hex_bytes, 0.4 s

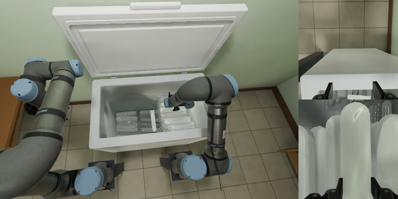R 293 1226 427, -14 96 -23, -10 22 97, 45. L -434 778 228, 0 100 0, -10 0 99, 64. Camera 1688, 5 92 39, 100 -5 0

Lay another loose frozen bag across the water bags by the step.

81B7CD72C7F6800802F32800800800800800800457
